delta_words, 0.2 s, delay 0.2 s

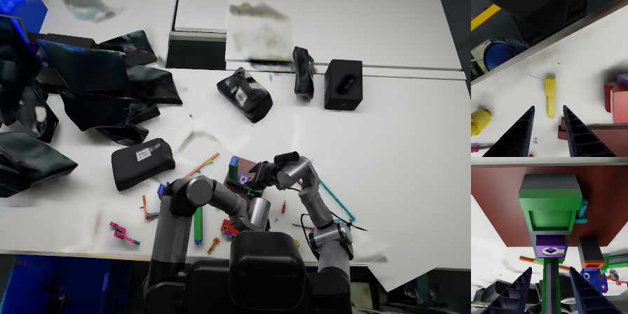R 75 1188 387, -47 87 17, -33 1 -94, 51. L 110 1237 136, 6 98 -17, -88 13 45, 41. Camera 1298, 2 93 38, 100 -2 0

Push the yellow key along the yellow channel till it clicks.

R right 0 tipaway 0 close 1 L left 1 down 4 near 8 tipaway 4 cw 1 tipleft 2 close 1
